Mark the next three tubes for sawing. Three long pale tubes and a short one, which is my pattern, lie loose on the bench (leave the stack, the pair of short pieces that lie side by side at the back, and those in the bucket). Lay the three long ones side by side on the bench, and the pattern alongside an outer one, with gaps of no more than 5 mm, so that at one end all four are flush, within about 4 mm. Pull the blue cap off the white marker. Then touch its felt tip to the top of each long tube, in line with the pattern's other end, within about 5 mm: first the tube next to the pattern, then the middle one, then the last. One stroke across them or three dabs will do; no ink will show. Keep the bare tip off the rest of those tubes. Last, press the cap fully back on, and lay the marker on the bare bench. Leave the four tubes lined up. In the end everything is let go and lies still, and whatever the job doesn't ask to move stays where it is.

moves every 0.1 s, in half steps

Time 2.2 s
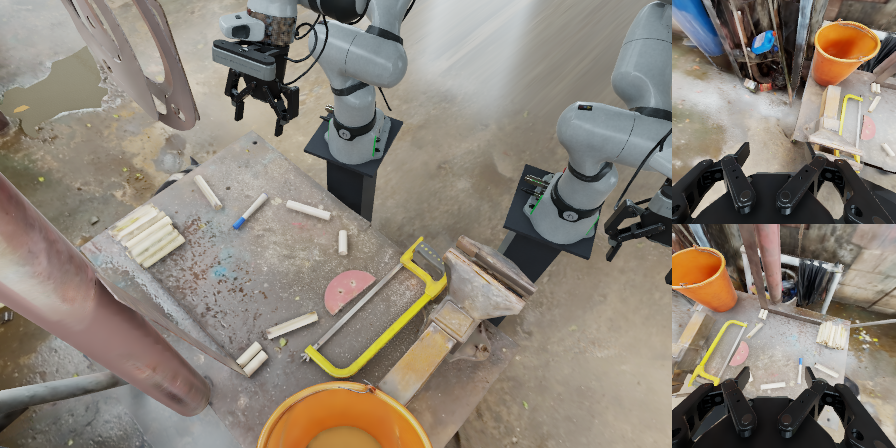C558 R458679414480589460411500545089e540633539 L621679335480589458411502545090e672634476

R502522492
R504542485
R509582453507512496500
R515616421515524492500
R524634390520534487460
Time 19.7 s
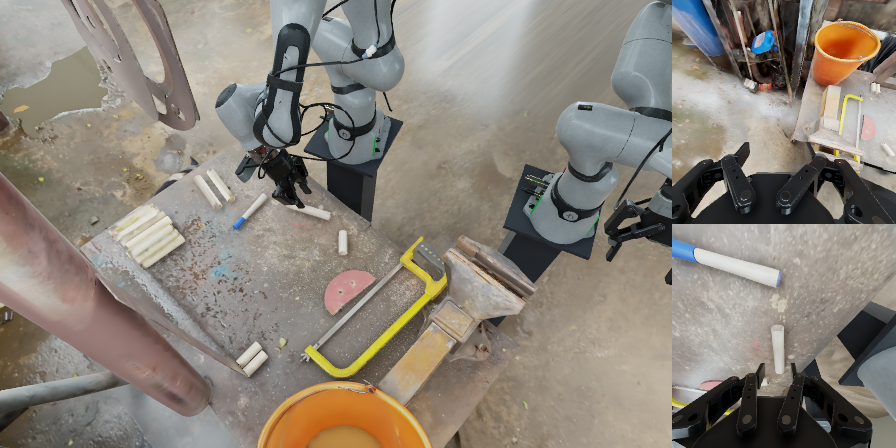C558 R477762430544588484534500594046e503607482 L621679335480589458411502545090e672634476

R500504500
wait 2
R497498497
R497498497
R497498497
hold
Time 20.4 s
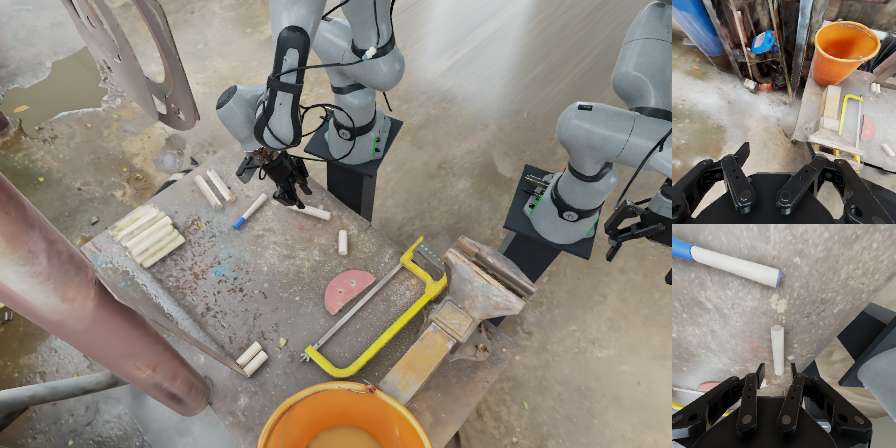C558 R477763430544588485534499594046e502607481 L621679335480589458411502545090e672634476

hold
hold
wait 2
R500516500
R500530500
R499540502
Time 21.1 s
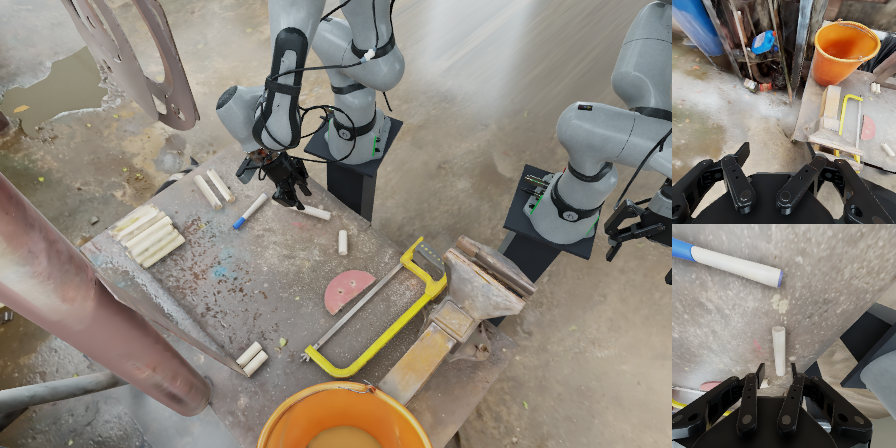C558 R477764429544588483535501594046e501607480 L621679335480589458411502545090e672634476

R499534504
R497532503
R496528501
R496524499
R498524499
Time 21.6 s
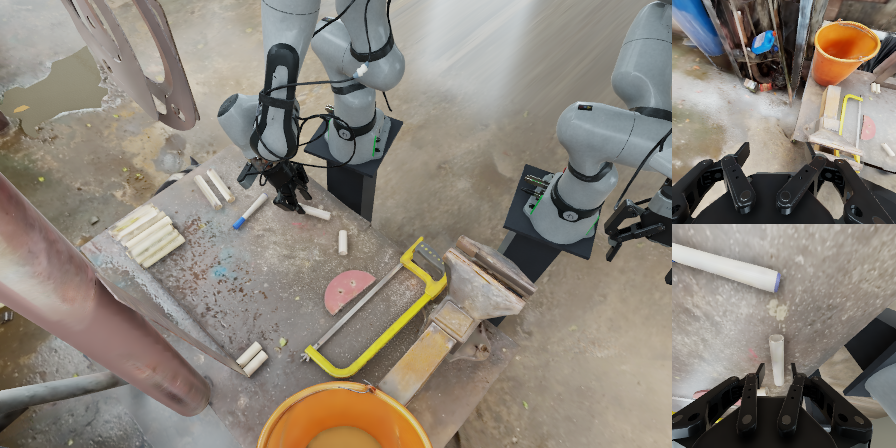C558 R477769430544588484534500594046e496608474 L621679335480589458411502545090e672634476

R498522499
R500522500
R500520500
R500514500
R500508500
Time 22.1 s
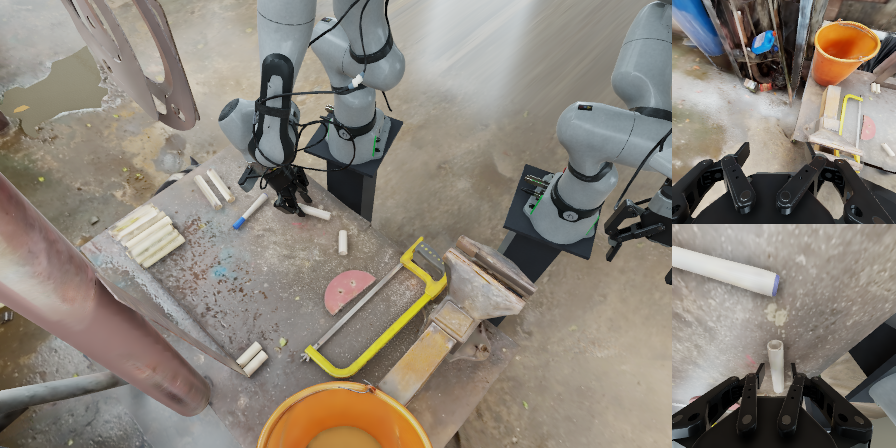C558 R477773430545588484534499594046e493610470 L621679335480589458411502545090e672634476

R501504498
hold
hold
hold
hold
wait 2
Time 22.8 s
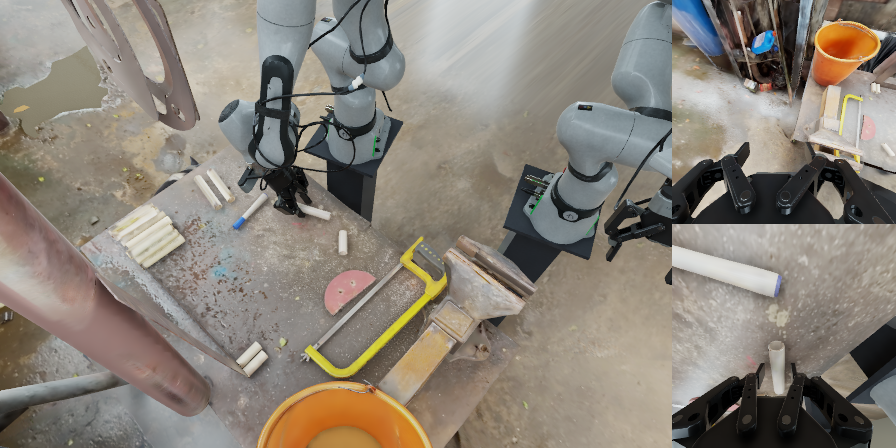C558 R477773430544588484534499594046e493610469 L621679335480589458411502545090e672634476

hold
hold
hold
R499500502500500500460
R499500502500500500460
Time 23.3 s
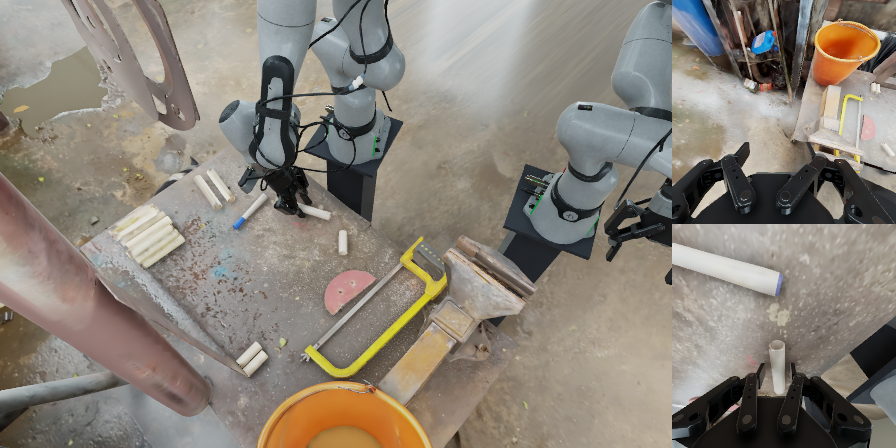C558 R477773429544588485534500594036e493610469 L621679335480589458411502545090e672634476

R499500502500500500460
R499500502500500500472
R499500502500500500479
R499500502500500500479
R499500502500500500479
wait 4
R496484505
R492466506
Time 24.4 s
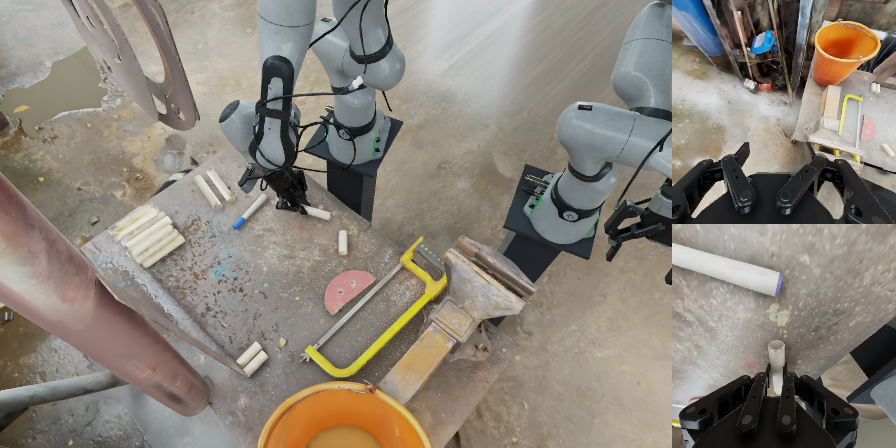C558 R477773429544588485534499594021e493610470 L621679335480589458411502545090e672634476

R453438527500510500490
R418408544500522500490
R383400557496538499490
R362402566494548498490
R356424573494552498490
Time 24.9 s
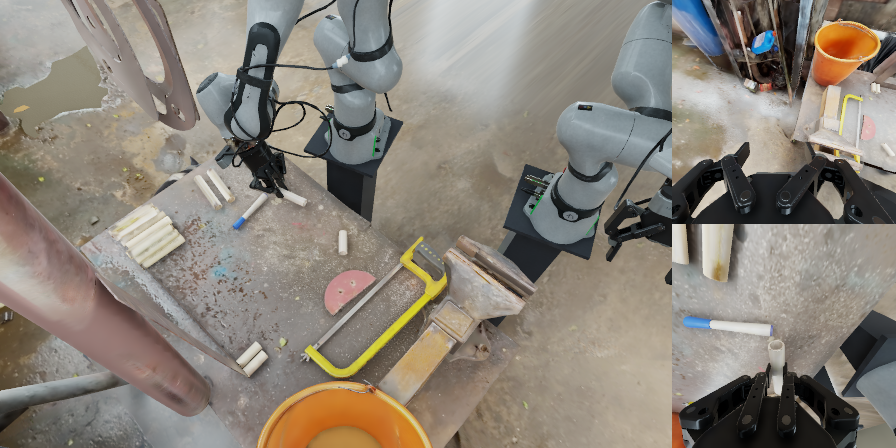C558 R458763439539589477550500587021e496608480 L621679335480589458411502545090e672634476

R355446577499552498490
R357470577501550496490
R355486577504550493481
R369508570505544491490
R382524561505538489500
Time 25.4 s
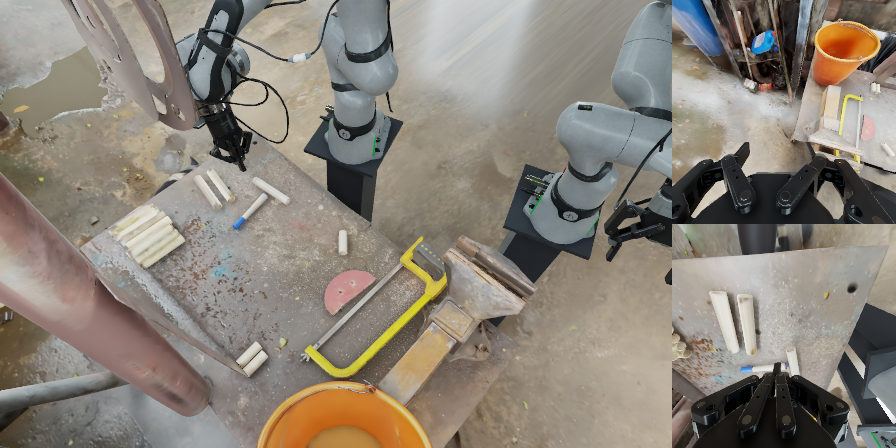C558 R431758453527589464575504566000e491608484 L621679335480589458411502545090e672634476

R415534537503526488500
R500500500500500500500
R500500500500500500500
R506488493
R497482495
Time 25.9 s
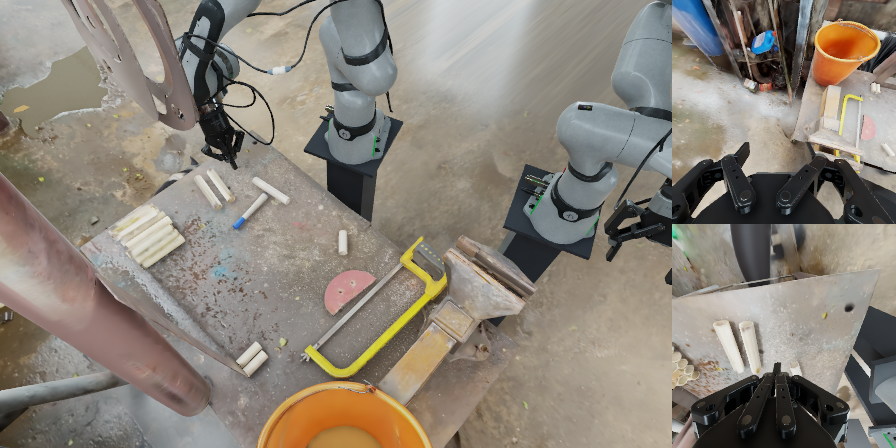C558 R426763457527589464579501561000e484611481 L621679335480589458411502545090e672634476

R499482496
R500482494
R500482494
R499486496e514496508
R501496498500500500500e505498504
R502502499e500500500
R505502497e498500499
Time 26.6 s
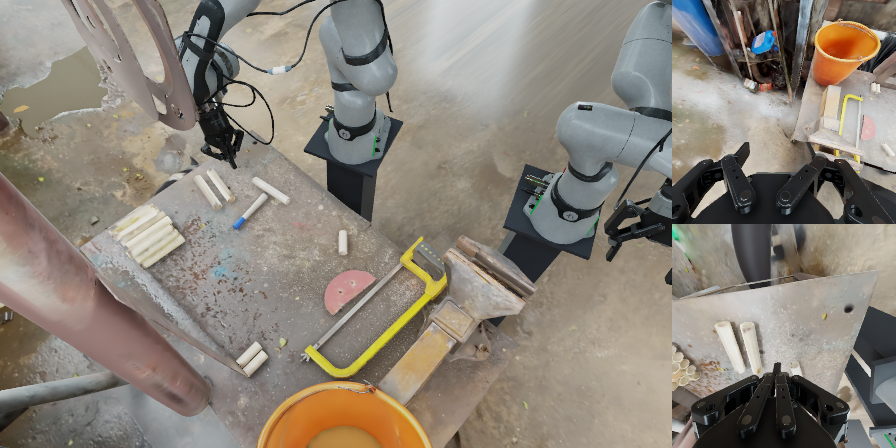C558 R426762458526589464579501561000e484610481 L621679335480589458411502545090e672634476

R505502497
R504502499
R504502499
R504502499
hold
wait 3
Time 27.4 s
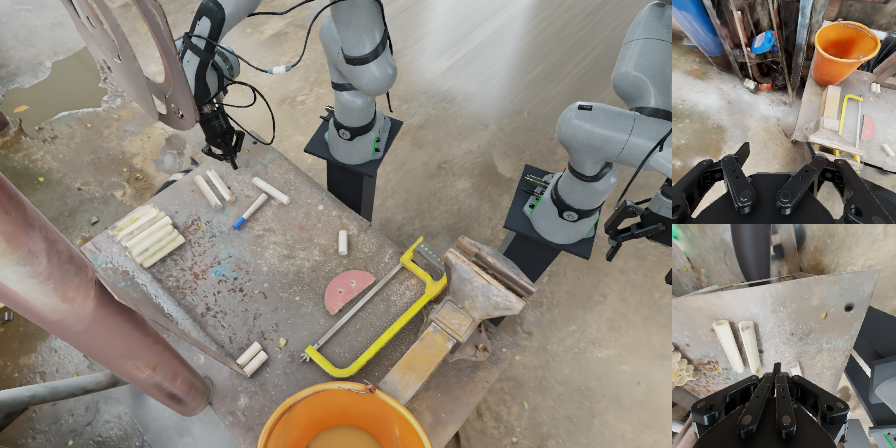C558 R427763457527589464579501561000e484610481 L621679335480589458411502545090e672634476

hold
hold
R515500492502496501540
R531498486503490503540
R561496473509478506540
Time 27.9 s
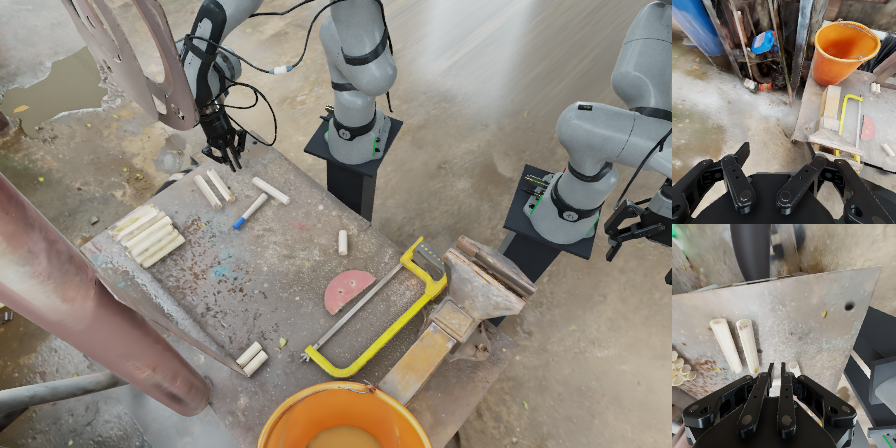C558 R428763457527590465578501563021e485610481 L621679335480589458411502545090e672634476

R587492462512468509531
R598488458513464512518
R599484456513466512505
R577484469510476509500
R555486480506484508500
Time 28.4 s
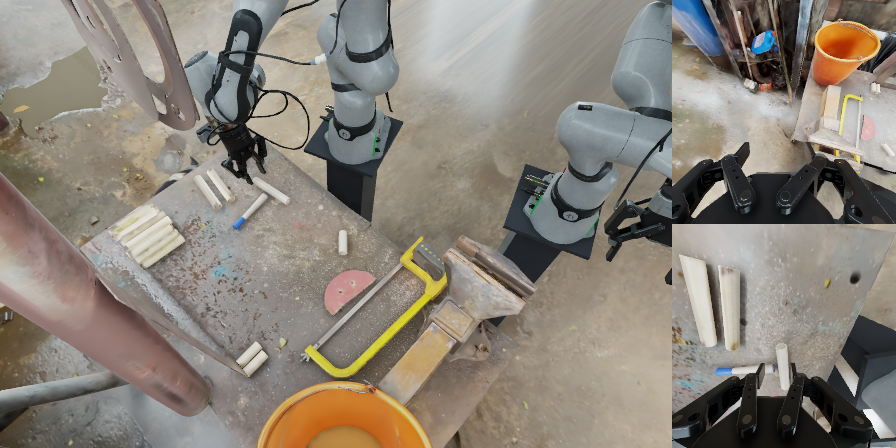C558 R443764449528593477564500577046e494608482 L621679335480589458411502545090e672634476

R529488493503492505500
R515490500
R506492502
R504492501
R504492501
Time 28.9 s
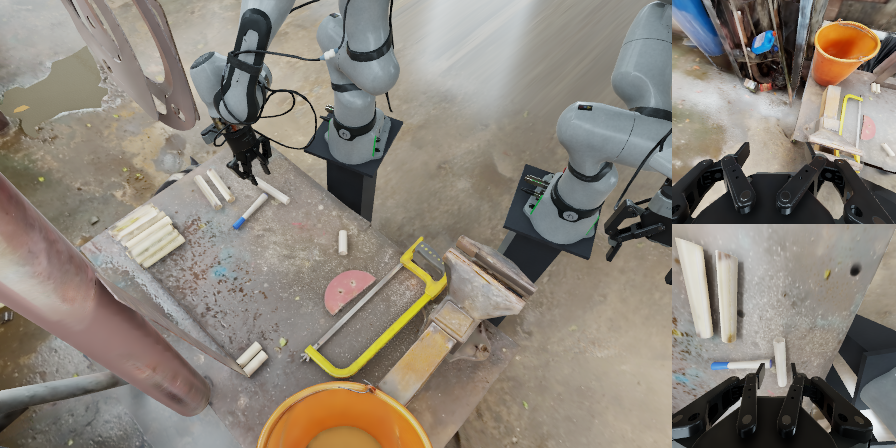C558 R446764449527594478563500578046e496607484 L621679335480589458411502545090e672634476

R504492501
R502492501
R502492499
R502494499
R502496501
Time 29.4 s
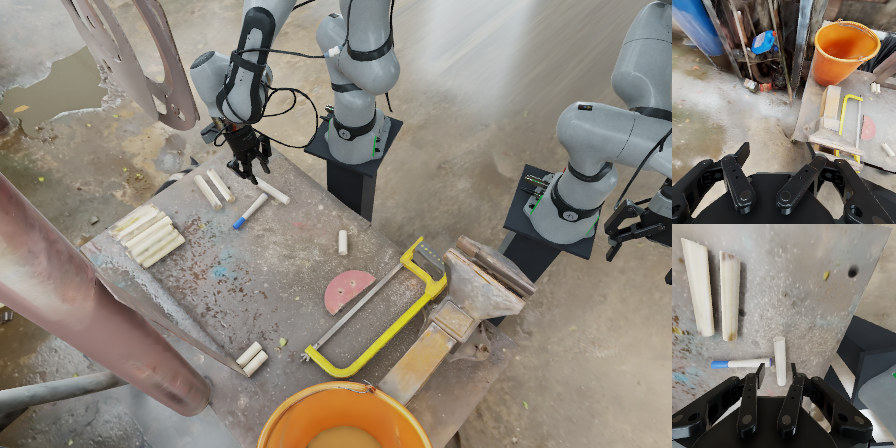C558 R446763449527594479562500578046e498607485 L621679335480589458411502545090e672634476

hold
hold
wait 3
R499518502501496498500
R499532502
R499542504501492498500
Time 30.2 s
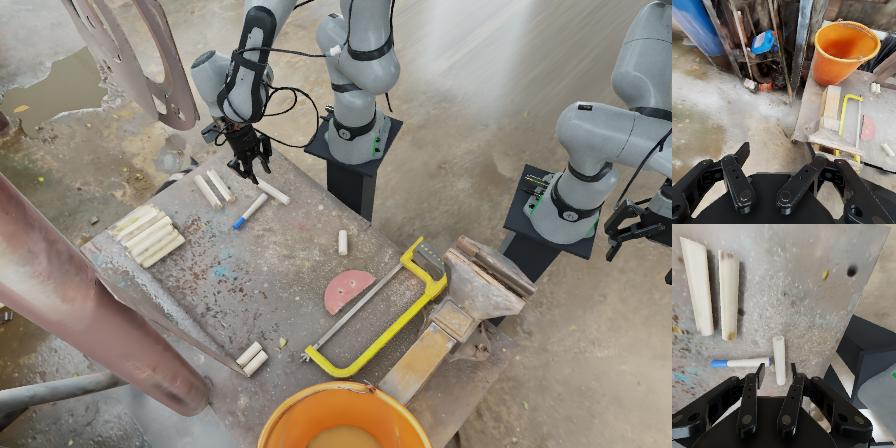C558 R447763449527594479562500579046e498607485 L621679335480589458411502545090e672634476

R496542505500494500500
R493546504
R491546502
R490546499
R490546499
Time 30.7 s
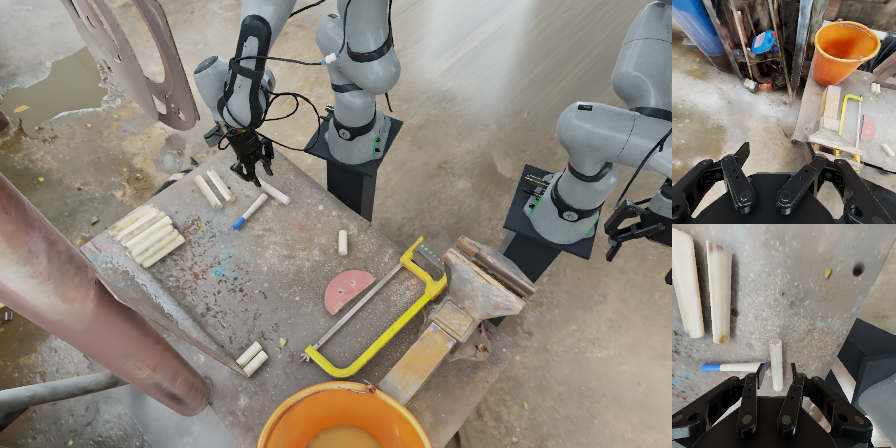C558 R448767450527594479560500580046e494608482 L621679335480589458411502545090e672634476

R488544499
R486544498
R484540498
R483534495
R483528495
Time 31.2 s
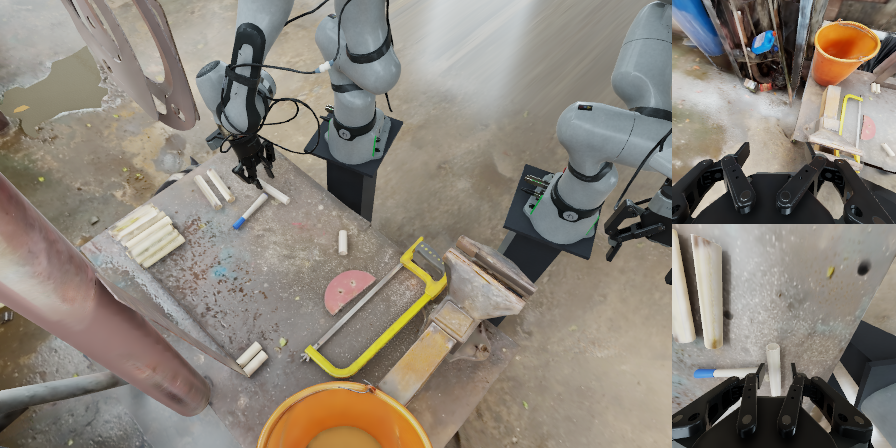C558 R448770450527594479560500580046e491609479 L621679335480589458411502545090e672634476

R485526494
R485524494
R487522494
R490522497
R496520499
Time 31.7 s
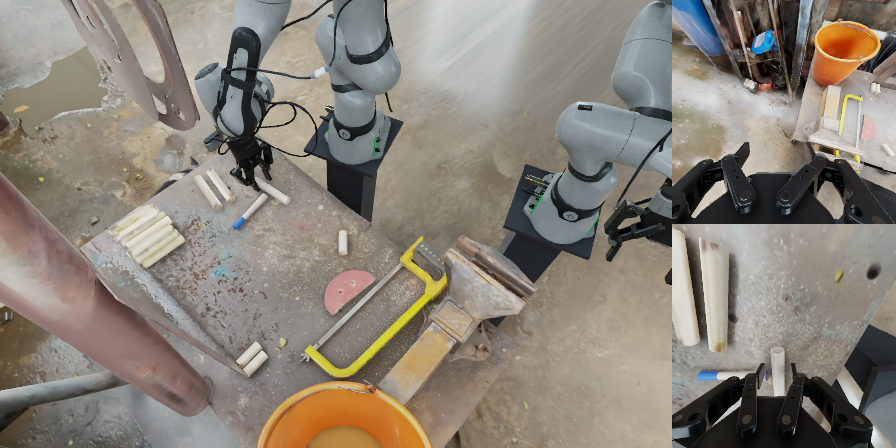C558 R446772449527594479560501580046e489610477 L621679335480589458411502545090e672634476

R499516502
R501508502
hold
R500494500
R501492498
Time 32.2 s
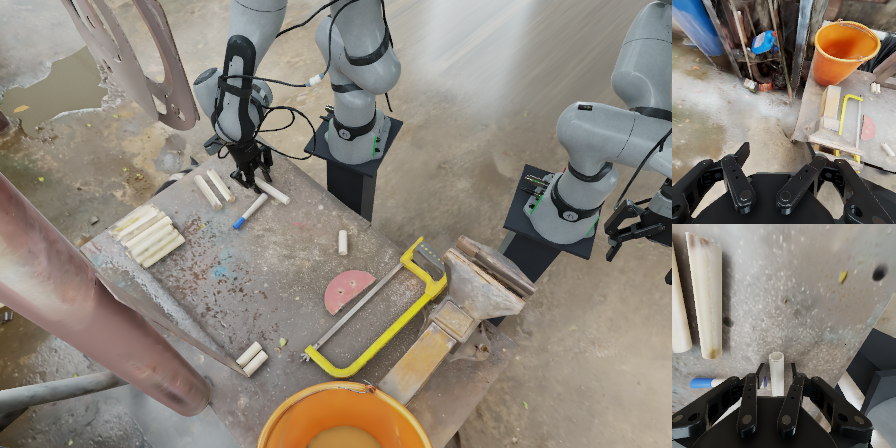C558 R446774450528594480560499580046e486611474 L621679335480589458411502545090e672634476

R501492498
R501492498
R501492498
R501492498
R501492498
R501492498
R502494499
R504494501
R506496502
R507498504
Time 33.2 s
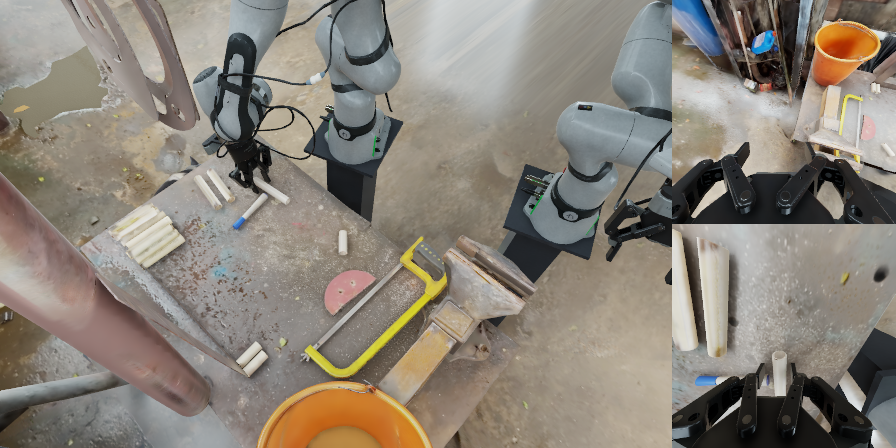C558 R445773449527594480560500580046e486610475 L621679335480589458411502545090e672634476

R507500504
R505500504
R503500503
hold
hold
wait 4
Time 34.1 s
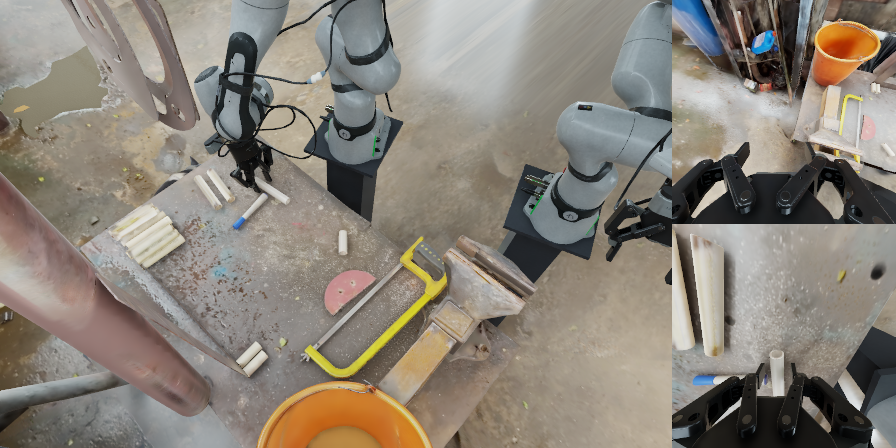C558 R446773450527594479560500580046e487610475 L621679335480589458411502545090e672634476

R500500500501500498460
R500500500501500498460
R500500500501500498460
R500500500501498498472
R500500500501498498478
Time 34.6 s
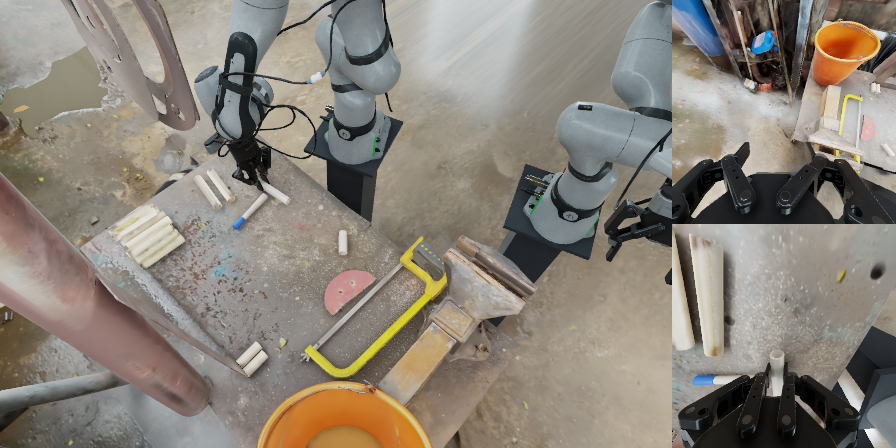C558 R446773450527594479560500580022e487610475 L621679335480589458411502545090e672634476

R500500500501498498478
R498500499500498500478
hold
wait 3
R496484501
R495468503
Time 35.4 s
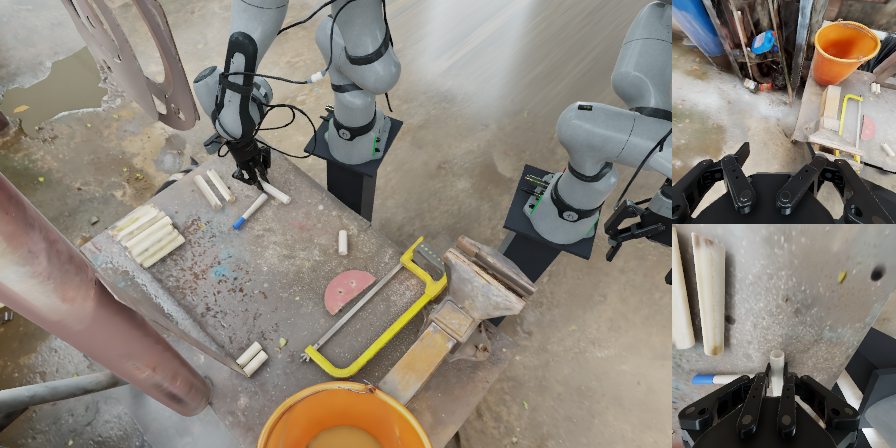C558 R446773450528594480559500581022e488610476 L621679335480589458411502545090e672634476

R465432515500514500490
R437402526499528502490
R400406541497538503490
R376424553495542503490
R380470554498540501490
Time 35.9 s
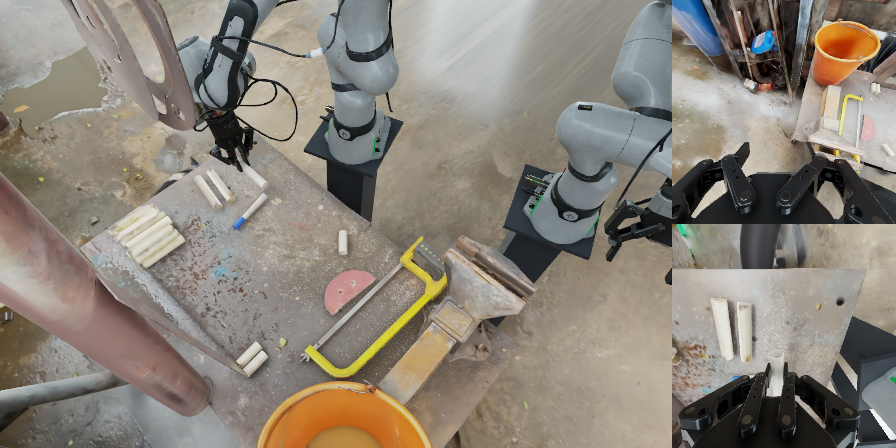C558 R431758457523594475572501569022e494608485 L621679335480589458411502545090e672634476

R391514551502534499490
R425544531505524497490
R454562510504514495490
R474558495504508495490
R481548493
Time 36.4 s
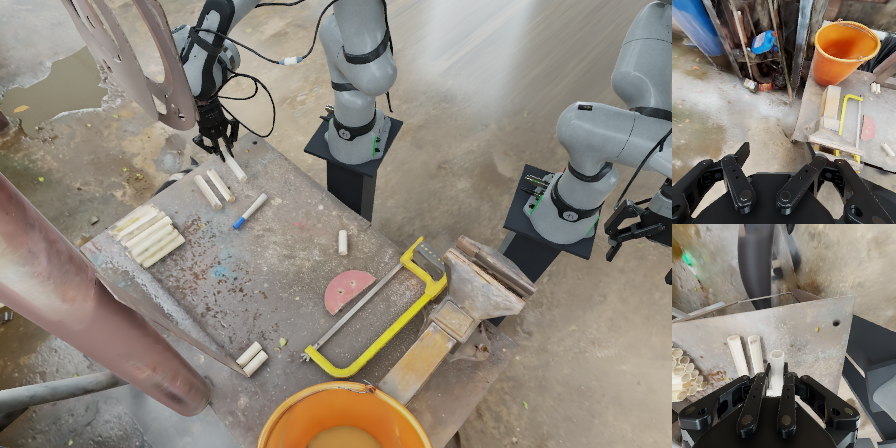C558 R421760464520594473580500559022e488609483 L621679335480589458411502545090e672634476

R482534489
R483524485
R486520484
R486520482
R489522487
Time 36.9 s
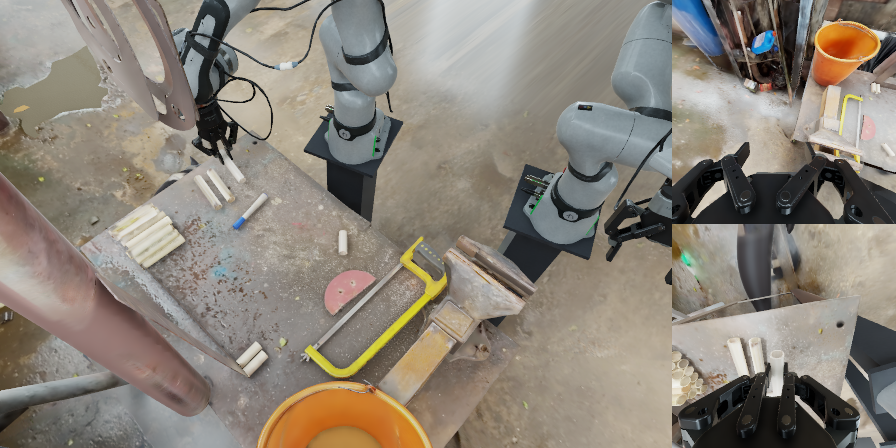C558 R420762463520594472581500559022e485610482 L621679335480589458411502545090e672634476

R491520494
R494514498
R496506501
hold
R500494500
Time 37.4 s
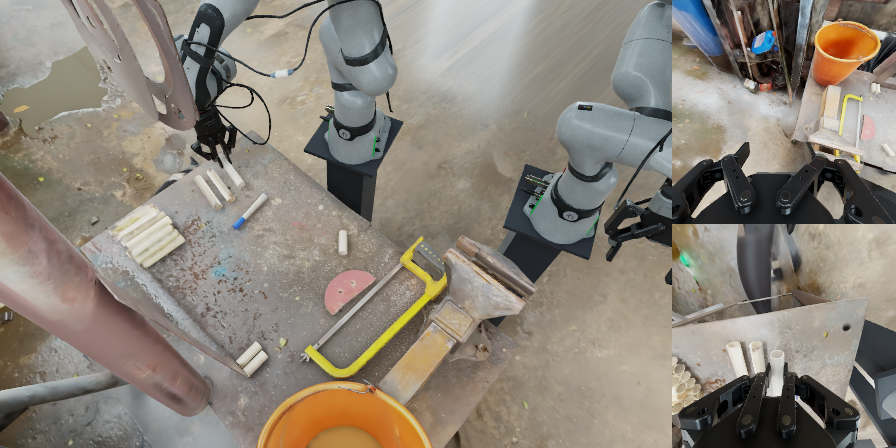C558 R419765462520594474581499559022e482611479 L621679335480589458411502545090e672634476

R502492499
R502494499
R502494499
R502494499
R502494499
R502494499
R502494499
R505508495
R506518493
R508528494
R509530496
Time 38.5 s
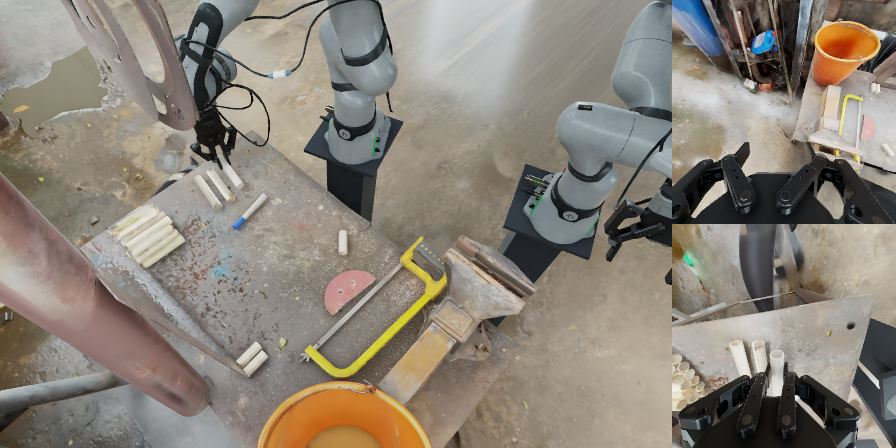C558 R418765461519594471581502558022e482611479 L621679335480589458411502545090e672634476

R510536501
R508538502
R505542504505498497490
R505542505505498497490
R505544505505498497490
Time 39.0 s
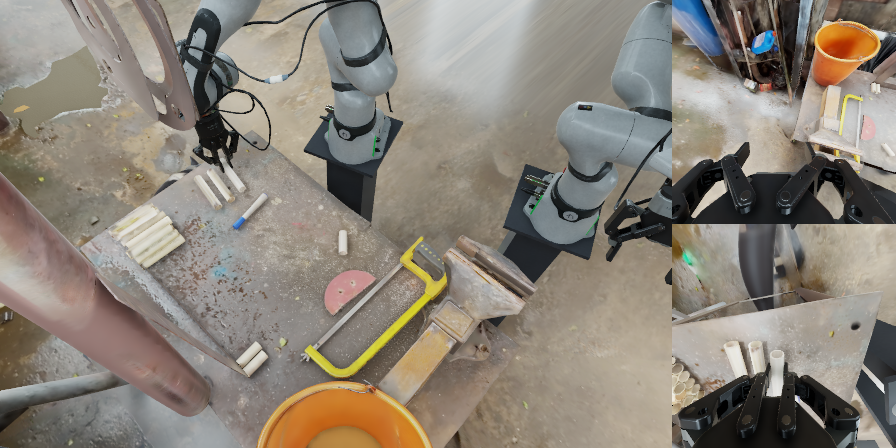C558 R419768460519594471581502558022e480612478 L621679335480589458411502545090e672634476

R502542507505498497490
R500534506
R498528506
R495522503
R495520503
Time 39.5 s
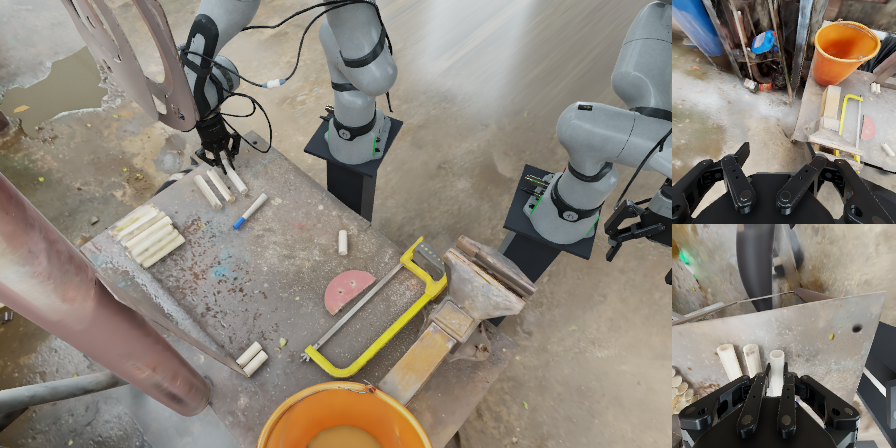C558 R420770461519594472581501559022e478613476 L621679335480589458411502545090e672634476

R495520503
R495518503
R497516503
R497510503
R498504501
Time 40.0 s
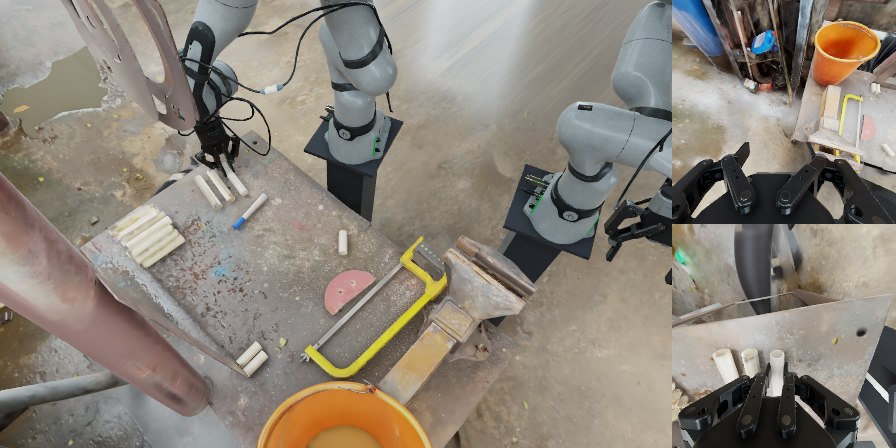C558 R420773461520594473581499559022e475615474 L621679335480589458411502545090e672634476

hold
R499494502
R502494501
R502496501
R502496501
R502496499
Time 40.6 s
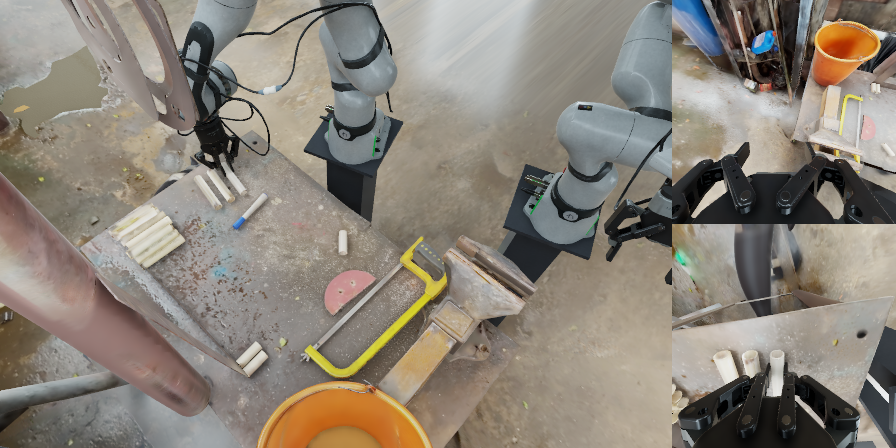C558 R419773461520594473581499559022e475615474 L621679335480589458411502545090e672634476

R502496499
R503494497
R502494499
R502494499500500500514
R502494499500500500506
R502494499500500500506
R502494499
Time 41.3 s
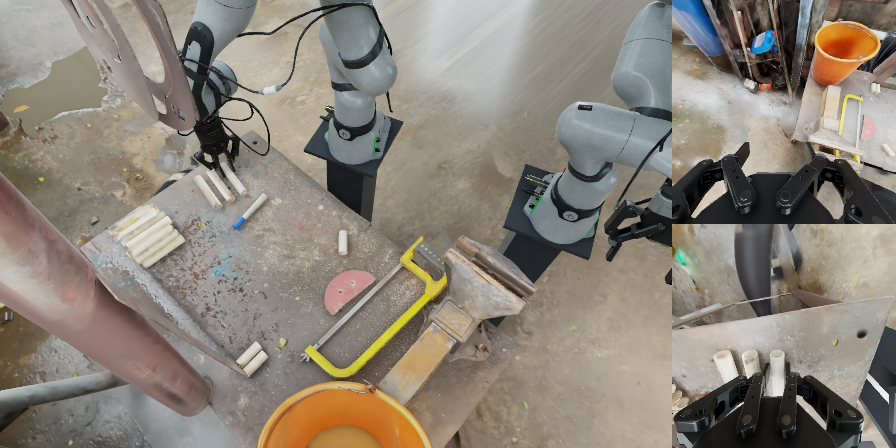C558 R419773461520594473581499559028e475615474 L621679335480589458411502545090e672634476

R502496499
R504496499
R504496499
R506498500
R506500500
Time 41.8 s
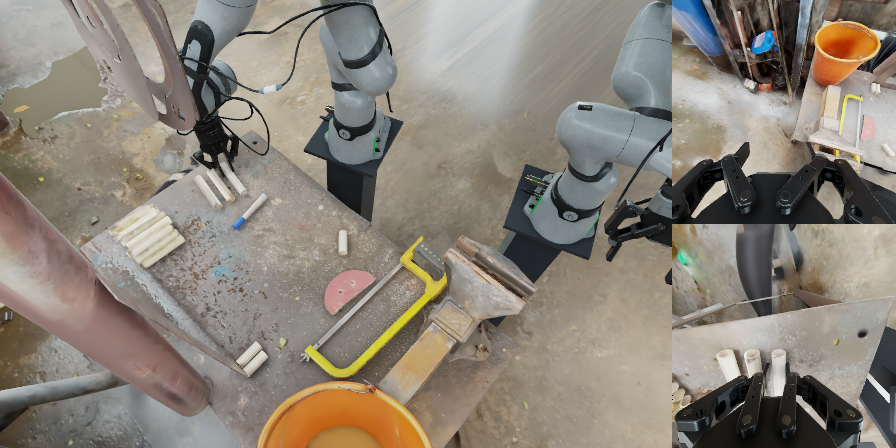C558 R419773461520594473581500559027e475615475 L621679335480589458411502545090e672634476

R506500502
R506500502
hold
R502490501
R502480501
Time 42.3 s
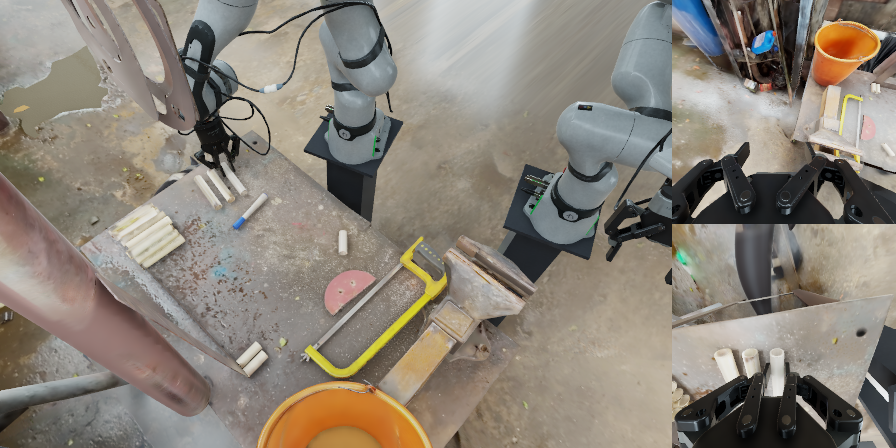C558 R419772461520594473581500559027e476614475 L621679335480589458411502545090e672634476

R500458500
R502440501
R540428476501492502500
R580424449503484505500
R621438421506472508540
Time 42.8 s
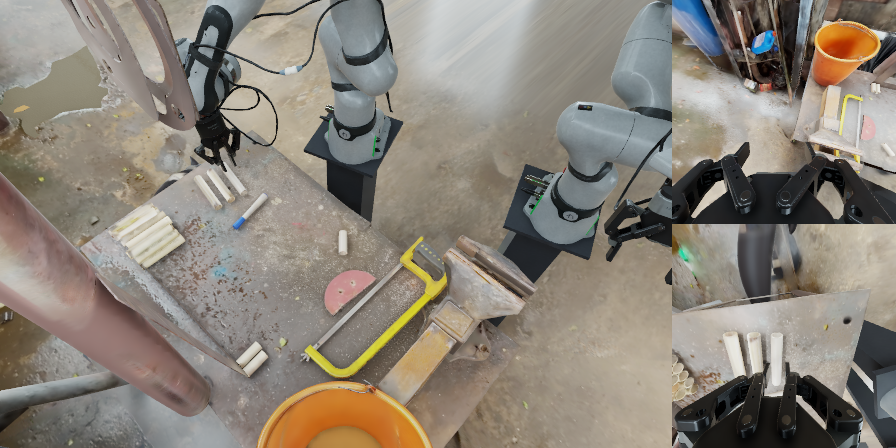C558 R424763458521595476577498564028e487610480 L621679335480589458411502545090e672634476

R645452403509464511540
R650468398510458515540
R647480401511456520540
R642488404509456521533
R635492406509456521520
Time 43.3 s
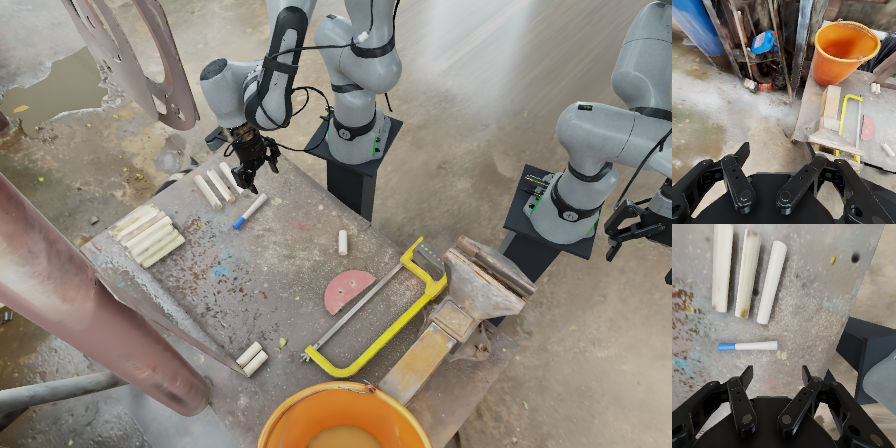C558 R454758438520597489557498582084e507606488 L621679335480589458411502545090e672634476

R633496408507454521507
R632498405507454521500
R630500403505454520500
R631504399503454519500
R632508395501454519500
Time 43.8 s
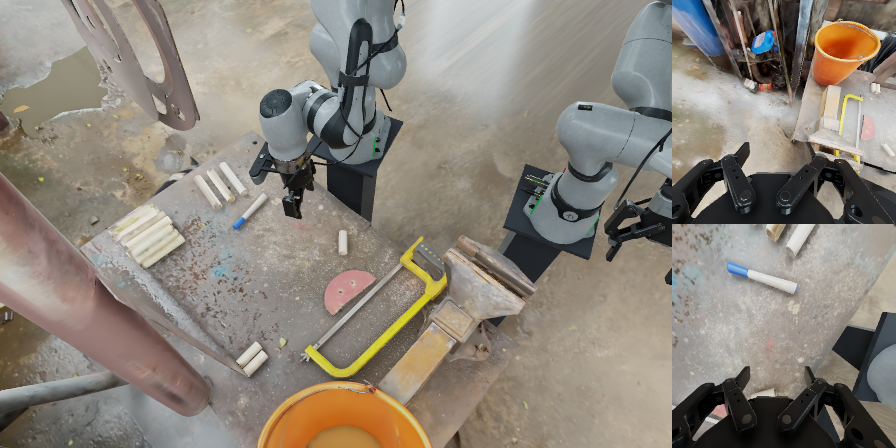C558 R480758421509600499529499596088e516607490 L621679335480589458411502545090e672634476

R635514394501456519500
R624524401500462515500
R613534406501468511500
R583542423501480502500
R560546438503490497500
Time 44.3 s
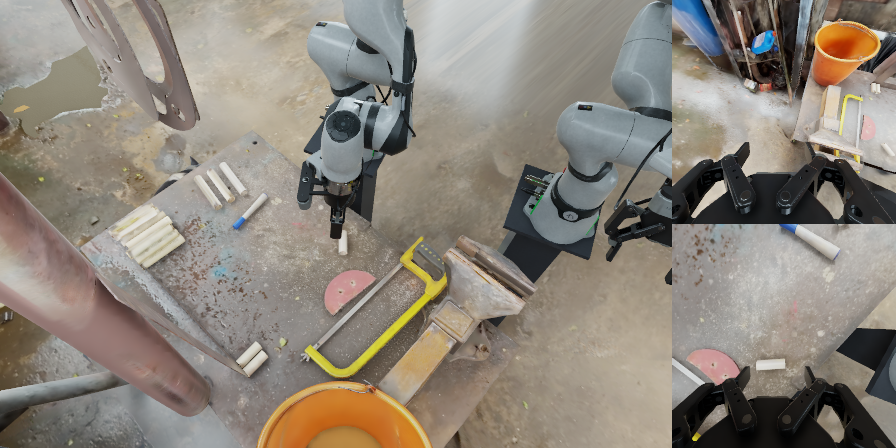C558 R499759408496600499507501600088e519607485 L621679335480589458411502545090e672634476

R537540454502496492500
R522532465503498490500
R514522471502500492500
R509516474
R507512473
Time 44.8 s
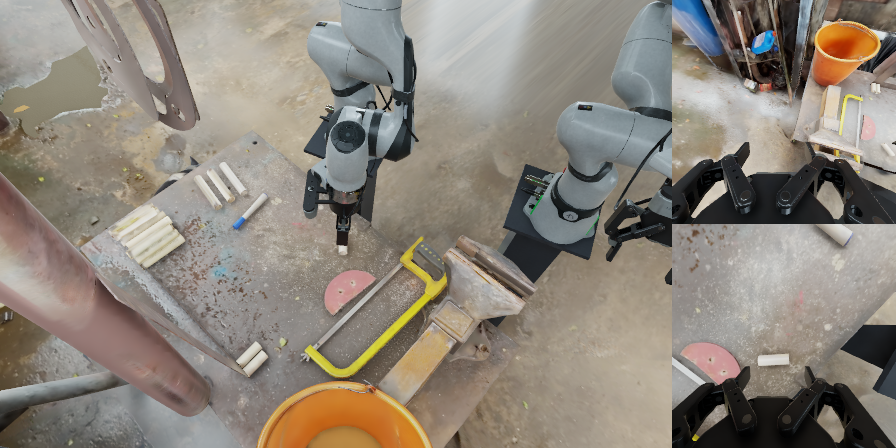C558 R502762406498600500507500600088e516607478 L621679335480589458411502545090e672634476

R507512475
R508514479
R508516488
R505514495
R504510501
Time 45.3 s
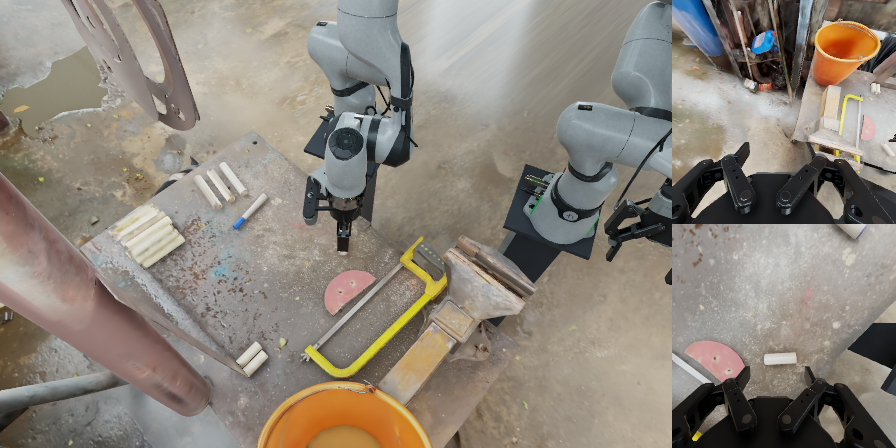C558 R503764403500600500506500600088e514607474 L621679335480589458411502545090e672634476

R501502502
R499498504
R497494503
R497494503
R497494503
R497494503
R497494503
R497494503
R497494503
R499494504
R500510506499494502500
R502526509499490502500
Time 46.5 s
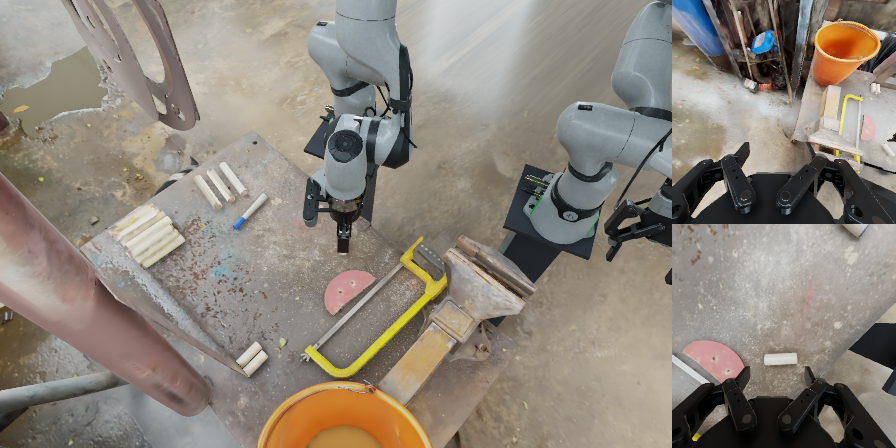C558 R503765402500600500505500600088e513607472 L621679335480589458411502545090e672634476

R502536509500488500500
R504536509501490498500
R505542505503494497500
R506544502
R506544500504500495500
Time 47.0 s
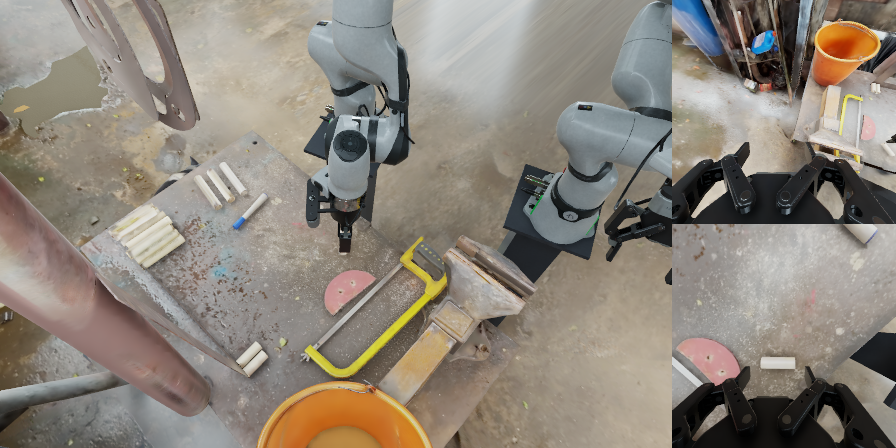C558 R502767404497600499499501600088e511608470 L621679335480589458411502545090e672634476

R509544498502502492500
R509544498502502492500
R509542498502502492500
R507540496504502495500
R509532496504502495500
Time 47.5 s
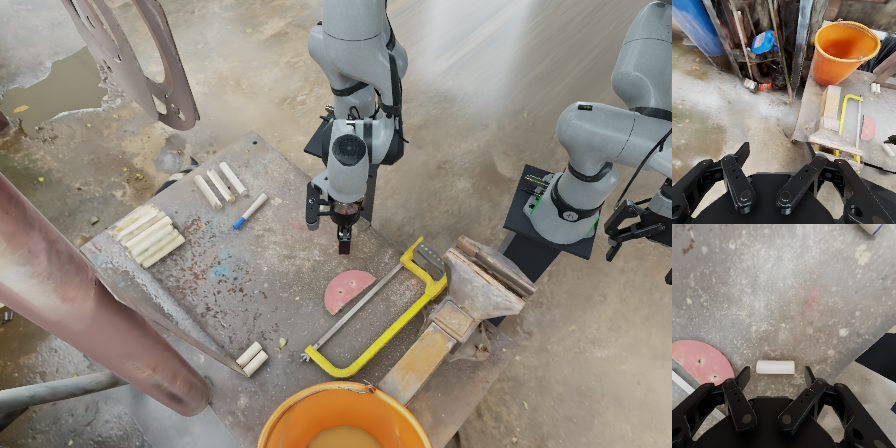C558 R502771405497600499500501600088e507609465 L621679335480589458411502545090e672634476

R510526494504502493500
R513522491502500492500
R513520489502500494500
R513518489502500494500
R512518493502500494500
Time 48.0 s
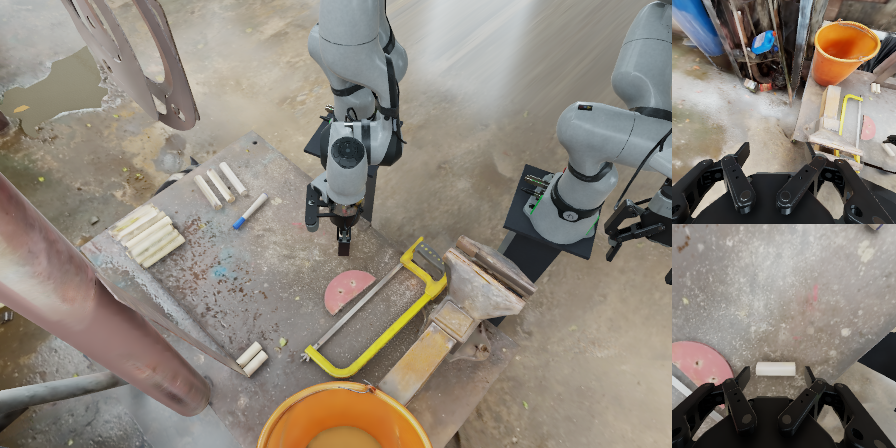C558 R502773404498600499500501600088e506610463 L621679335480589458411502545090e672634476

R510516494
R507512498
R502506501
hold
R498496501
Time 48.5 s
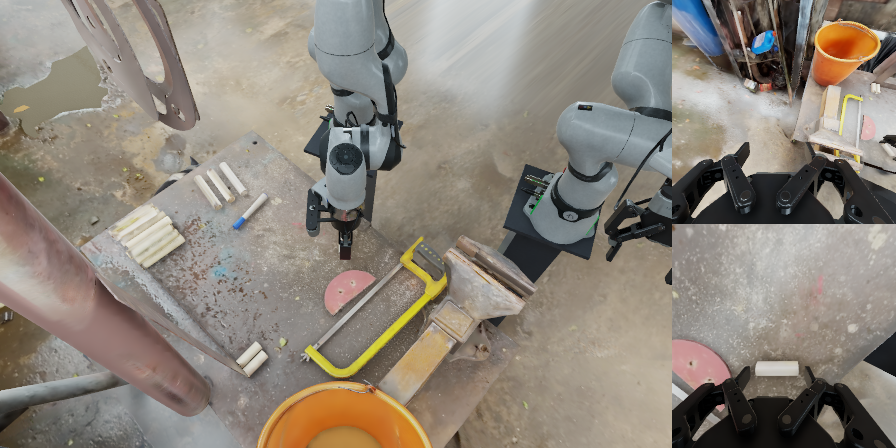C558 R504775403501600500501500600088e503611459 L621679335480589458411502545090e672634476

R498494501
R498494501
R498494501
R498494501
R497494503
R497494503
R497494503
